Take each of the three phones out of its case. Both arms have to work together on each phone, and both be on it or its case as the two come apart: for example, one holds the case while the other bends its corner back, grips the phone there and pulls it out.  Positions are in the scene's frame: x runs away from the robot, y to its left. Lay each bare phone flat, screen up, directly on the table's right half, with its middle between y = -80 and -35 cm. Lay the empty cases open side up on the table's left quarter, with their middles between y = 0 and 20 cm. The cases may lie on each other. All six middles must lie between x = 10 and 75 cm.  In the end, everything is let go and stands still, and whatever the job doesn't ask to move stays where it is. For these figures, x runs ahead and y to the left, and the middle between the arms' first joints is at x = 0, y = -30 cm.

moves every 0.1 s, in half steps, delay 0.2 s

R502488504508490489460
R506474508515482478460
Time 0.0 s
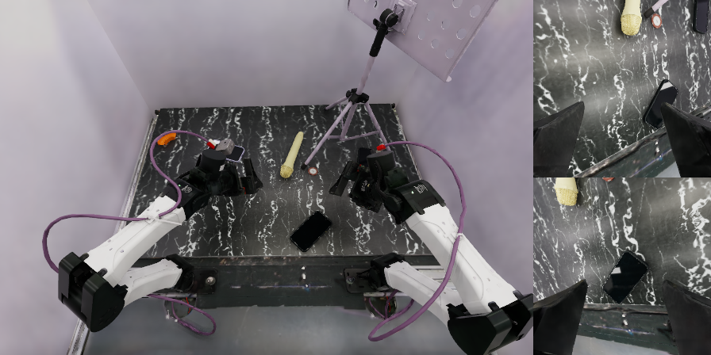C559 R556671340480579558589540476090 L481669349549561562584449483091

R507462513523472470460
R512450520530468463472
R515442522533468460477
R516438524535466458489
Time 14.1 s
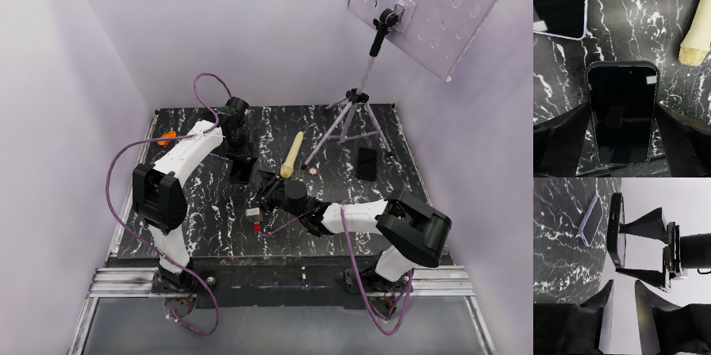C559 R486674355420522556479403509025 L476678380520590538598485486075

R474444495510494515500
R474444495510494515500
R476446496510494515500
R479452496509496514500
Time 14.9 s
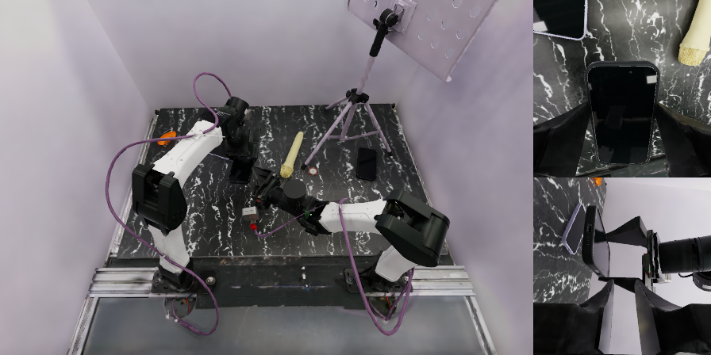C559 R482667354417515554485401503025 L476678380520590539598485486075

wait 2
R496502504
R490506507499498501500
R486510509
R483520509
R487526507
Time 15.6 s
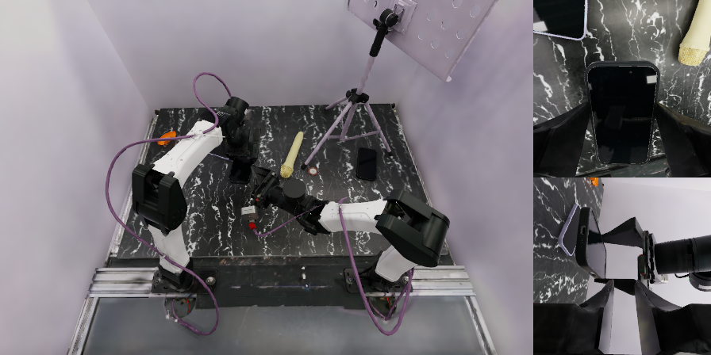C559 R482666355417513554486401502025 L476678380520590539598485486075

R492528506
R494526503
R494524503
R496522502
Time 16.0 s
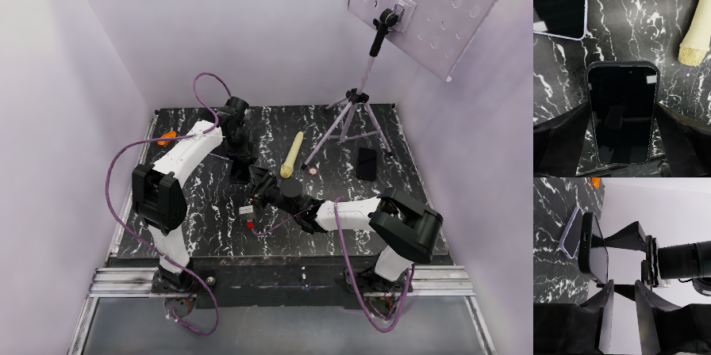C559 R480668355417513554486401503025 L476678380520590539598485486075

R496518502
R499516501
R499516501
R499516501
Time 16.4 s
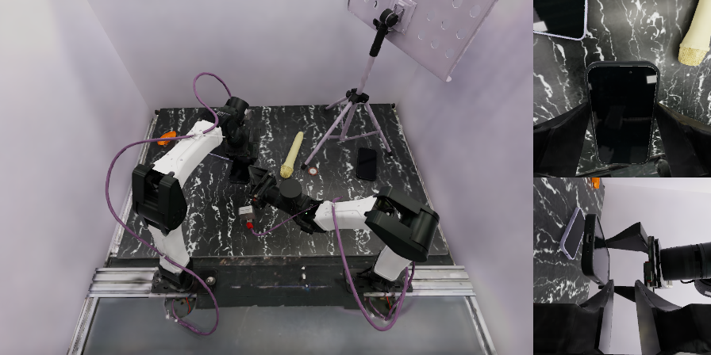C559 R479668356417513554486401502025 L476678380520590539598485486075

R499518501
R500516500
R500512500
R501504499
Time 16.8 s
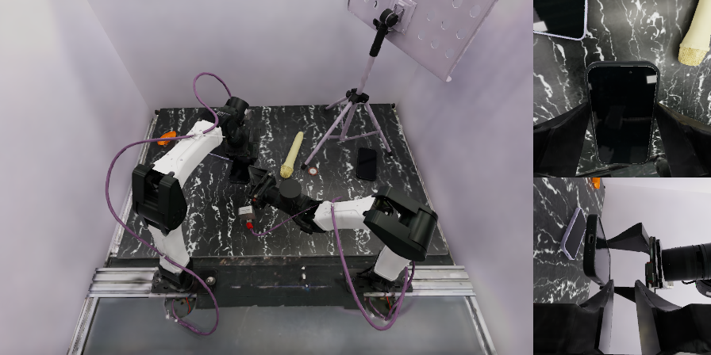C559 R479669356417513554486401503025 L476678380520590539598485486075

hold
hold
R501504499
R501504499
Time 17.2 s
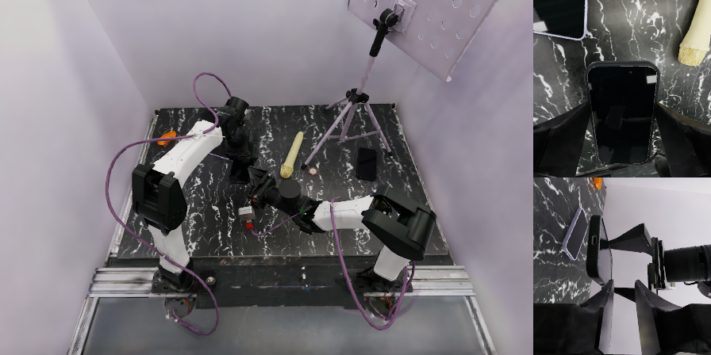C559 R479670356417514553486401503025 L476678380520590539598485486075

R501504499
R501504499
R501504499
R501504499
R501504499
R501504499
R501504499
R501504499
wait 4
R500508500
R500512500
R501512501
R501514501
R503514500
R504512498
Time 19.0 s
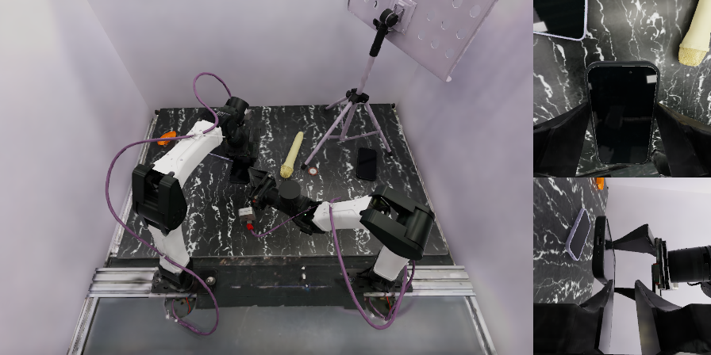C559 R479672356417514553485401504025 L476678380520590539598485486075

R503516500
R503520500
R501524501
R501524501
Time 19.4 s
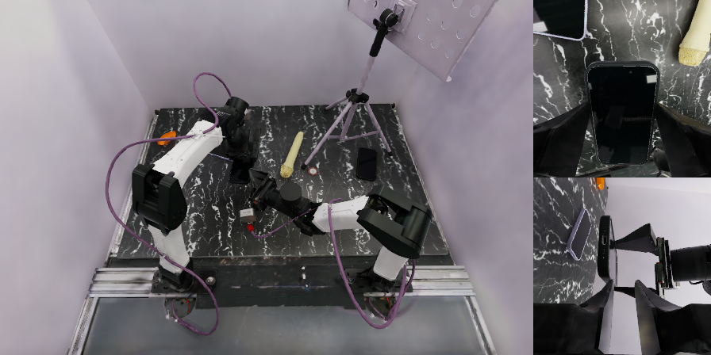C559 R480673355416513553487401503025 L476678380520590539598485486075

R503522500
R503522500
R503522500496500496500
R503520500496500496500
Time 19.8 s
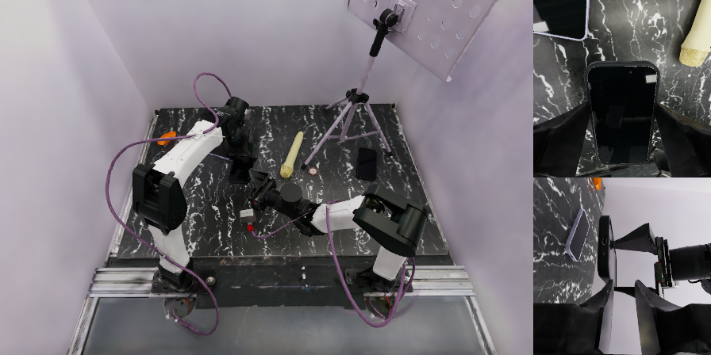C559 R480673355416511553488401502025 L476678380519590539598486486075

R503520500496500496500
R501520501497500494500
R501520501497500494500
R500518500497500494500
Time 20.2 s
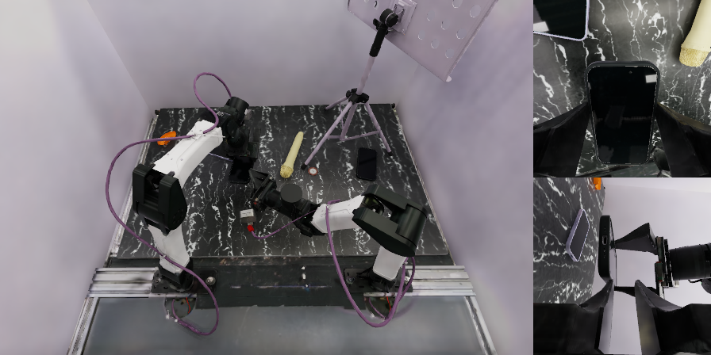C559 R480673355416510553489401502025 L476678380519590539598486486075

R500508500
R500500500
R500500500500500500500
hold
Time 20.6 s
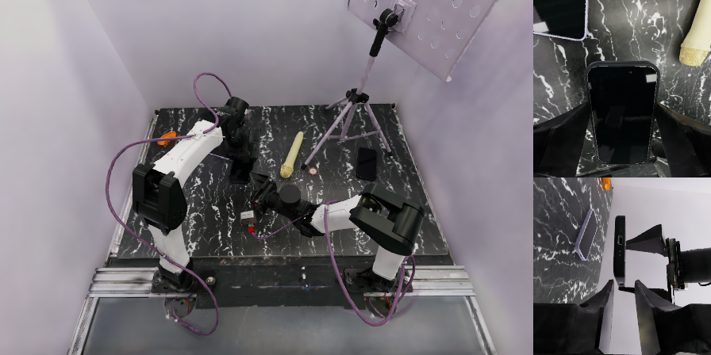C559 R480677355417515553485401504025 L476678380519590539598485485075

hold
R500494500
R500494500
R499494501
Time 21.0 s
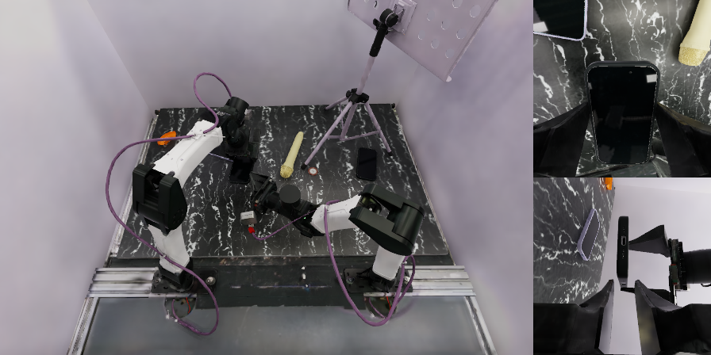C559 R480678355417516553484401505025 L476678380520590538598485485075

R507492496
R515492490
R517488488
R513470493503500506500
R501434499506500508500
R497412503507500510500
R492414506506500508500
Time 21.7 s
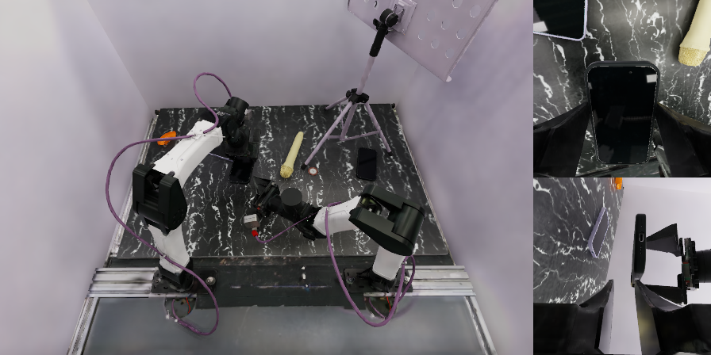C559 R482681354417519553481402507025 L476678380520590538598485485075

R485420510504500507500
R478438515504500507500
R478454515503500506500
R478462515503500506500
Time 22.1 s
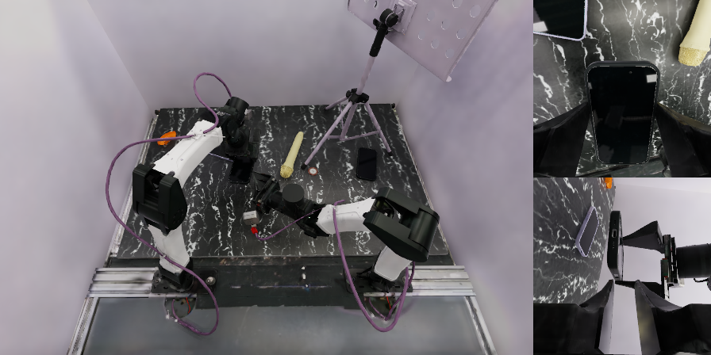C559 R482674354417518553483402506025 L476678380520590538598485485075

R479466513504500507500
R483474512504500504500
R486486509
R487482507504500504500
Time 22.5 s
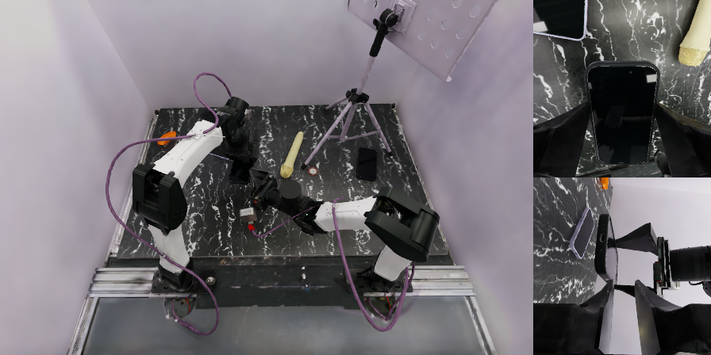C559 R480672355417517553483402506025 L476678380520590538598485485075

R487478507504500507500
R489472506504500507500
R489468506506500508500
R490466507506500508500
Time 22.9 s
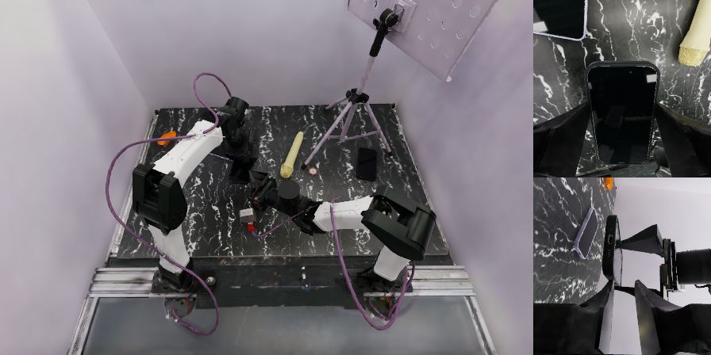C559 R480674355417519553482402506025 L476678380520590538598485485075

R490466507506500508500
R490468507506500508500
R492472506504500507500
R493478504506500506500
R496486502
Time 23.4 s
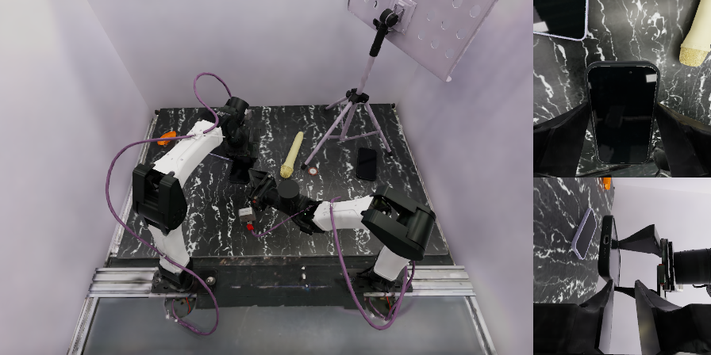C559 R479672356417517553483402506025 L476678380519590539598485486075

hold
R501504499
R501506499
R501506499
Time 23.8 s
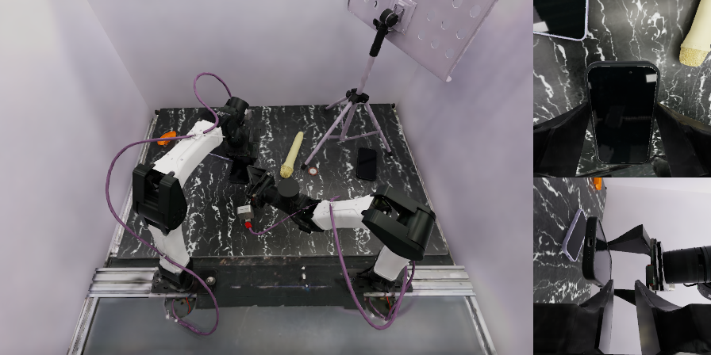C559 R478669356417514553486401504025 L476678380519590539598485486075

R501506499
R501506499
R501506499
R501506499
R501506499
R501506499
R501506499
R501506499
R501506499
R503506500
R503504500
R504510498
R504516498
R504522498
R504518498
R504514498
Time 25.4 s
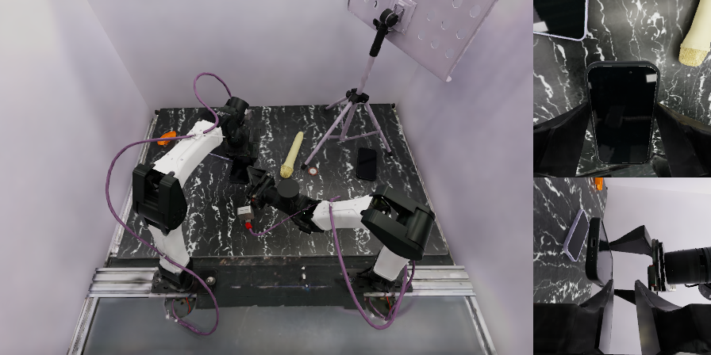C559 R478671356417515553485401504025 L476678380519590539598485486075

R506510497
R506516497
R504522498
R504524498
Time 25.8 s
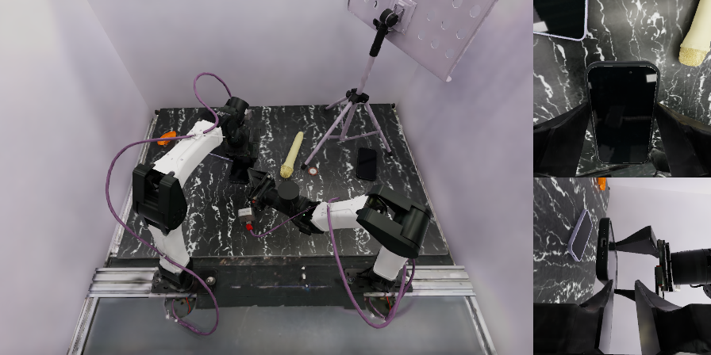C559 R479673356416514553485401503025 L476678380519590539598485486075

R504524498
R500500500500500500500
hold
hold
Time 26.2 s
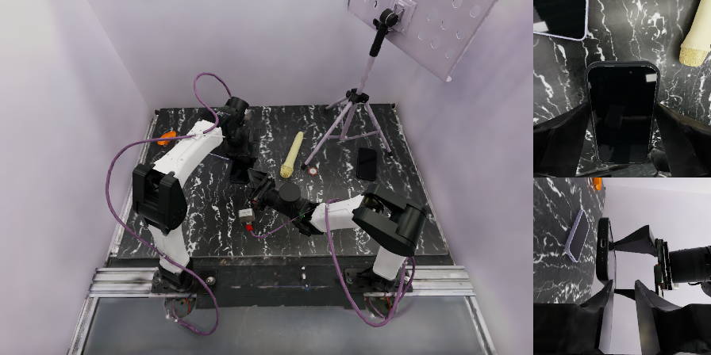C559 R479673356416511553488401501025 L476678380519590539598485486075

hold
R501498499
R503492497
R503492497
R503494497
R501490499
R500486500
R500486500
R500486500
R499486501
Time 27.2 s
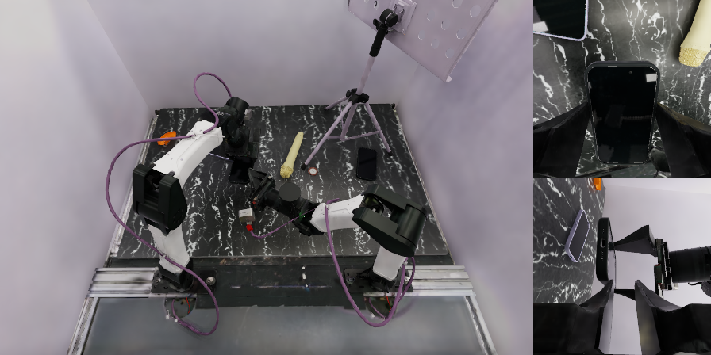C559 R479673356416511553487401501025 L476678380519590539598485486075

R499486501
R499486501
R499486501
R499486501
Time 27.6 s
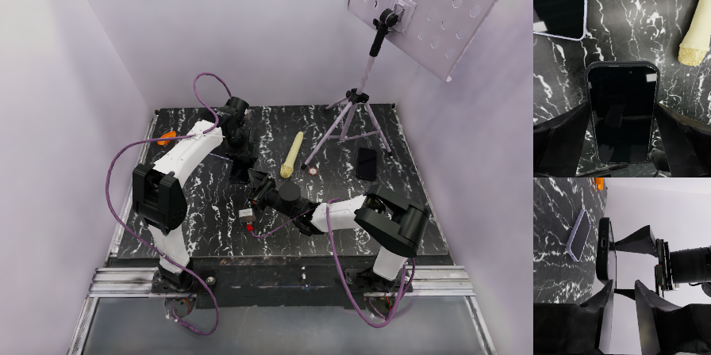C559 R479673356416513553486401502025 L476678380520590538598485485075

R497486503
R499488501
R499488501503500506500
R499492501
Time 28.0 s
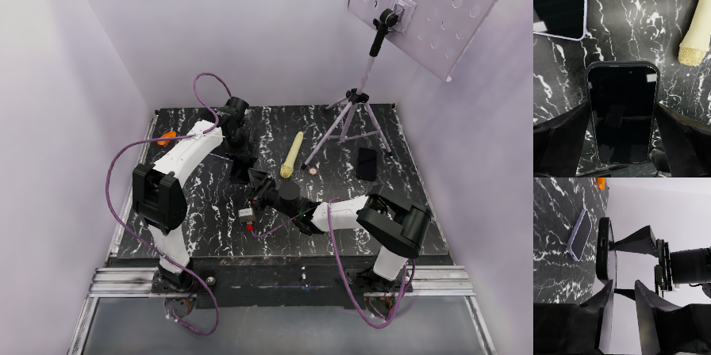C559 R479672356416514553485401503025 L476678380520590538598485485075

R500492500
R500492500
R500494500
hold
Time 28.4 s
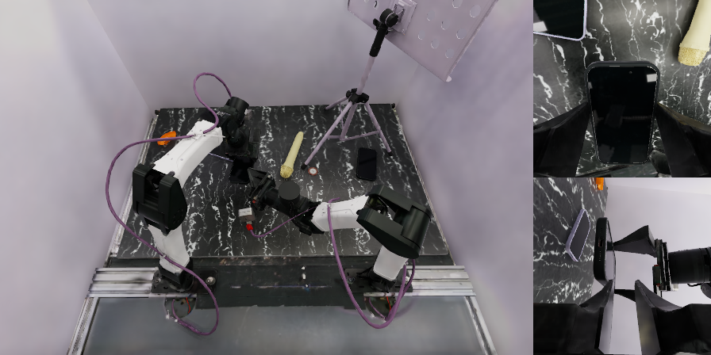C559 R479672356416513553486401502025 L476678380520590538598485485075

hold
R500504500
R500508500
R500510500
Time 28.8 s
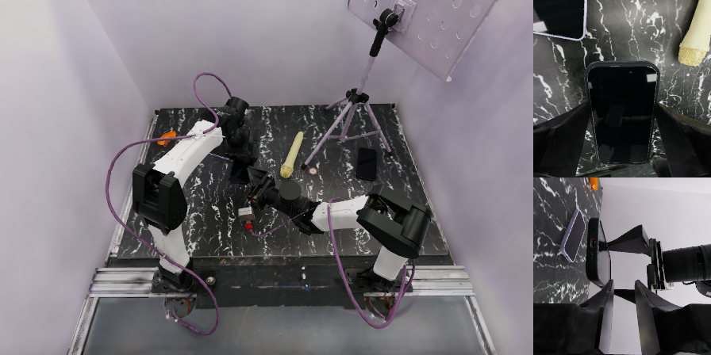C559 R479670356416510553488401501025 L476678380520590538598485485075

R500510500
R500510500
R500510500
R500508500
R500508500
R500508500
R501514499
R504520498
R504524498
R507526496
R508528494
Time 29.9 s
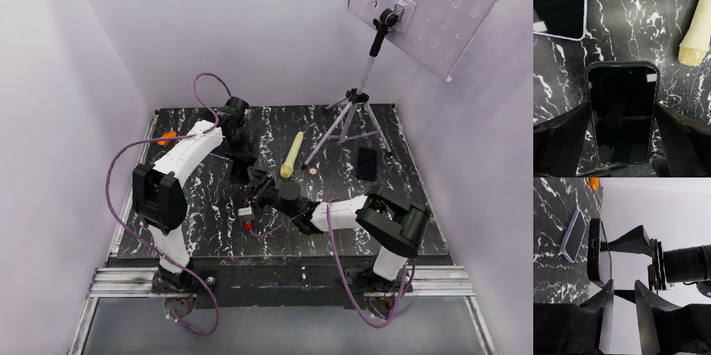C559 R478671356416511553488401501025 L476678380520590538598485485075

R508528494
R507528496
R507530496
R507530496
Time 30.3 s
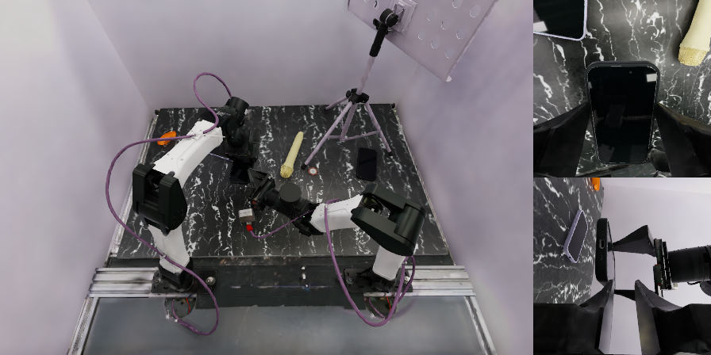C559 R479673356416510553489401501025 L476679380520590538598485486075

R508530494497500494500
R508530494496500493500
R507530496496500493500
R507530496496500493500
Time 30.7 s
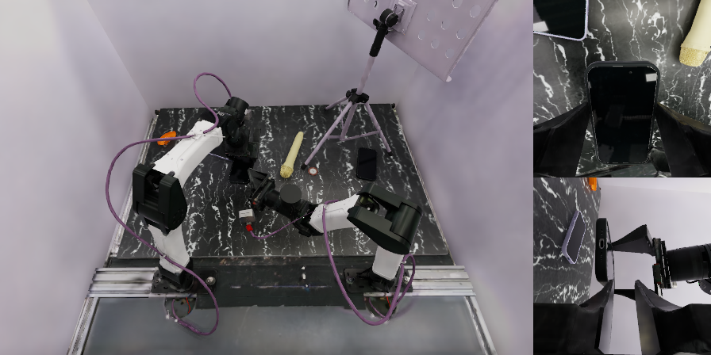C559 R479673356416507553491400499025 L476679380519590539598485486075

R507528496496500493500
R507528496496500493500
R506524497496500493500
R503520497496500493500
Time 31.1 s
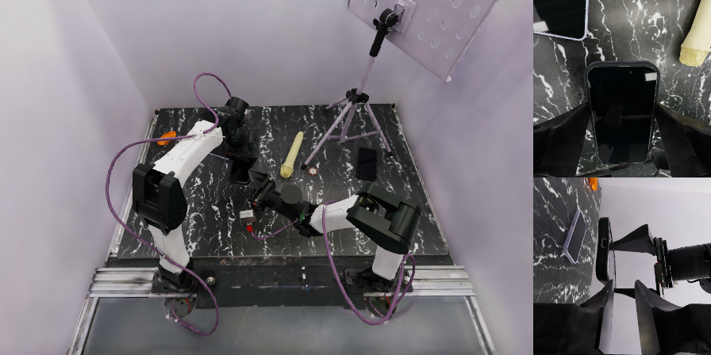C559 R479674356416508553491400499025 L476679380519590539598485486075

R501516499497500494500
R500512500
R500512500
R500510500
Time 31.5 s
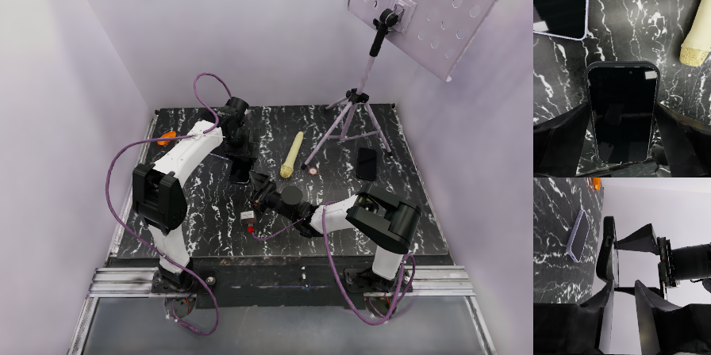C559 R480675355416509553490401500025 L476679380519590539598485486075

R500500500500500500500
R500500500
hold
hold
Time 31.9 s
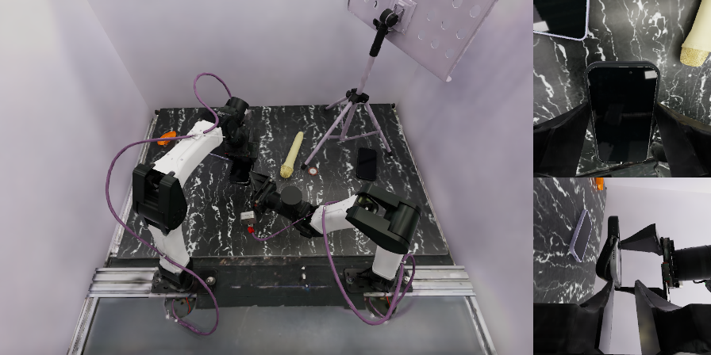C559 R480676355416510553489401501025 L476679380519590539598486486075

R500494500
R500492500
R500492500
R500490500
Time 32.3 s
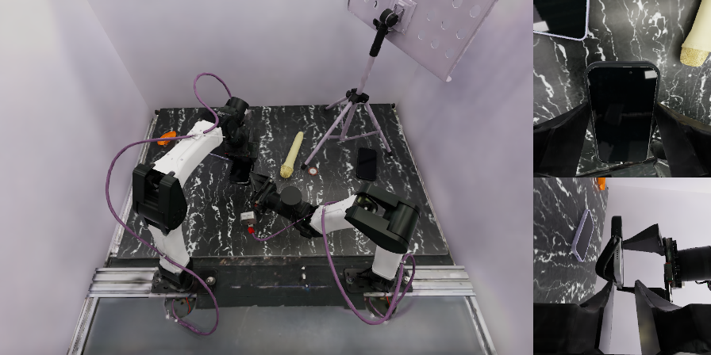C559 R480677355416511553488401501025 L476679380519590539598486486075

R494490497
R491490495
R488492489
R486492486
R484492482
R481492479 L503498503
R484492482 L502496504
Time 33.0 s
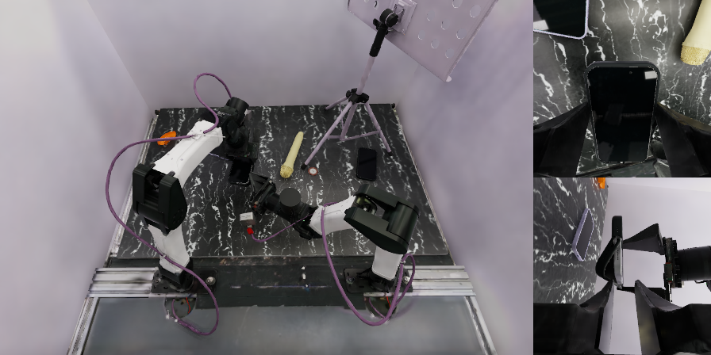C559 R479677355417511555488401501025 L476679380519591538598486486075

R487492488 L502496504
R491490495 L502496504
R493490496 L503498503
R493490496 L503498503
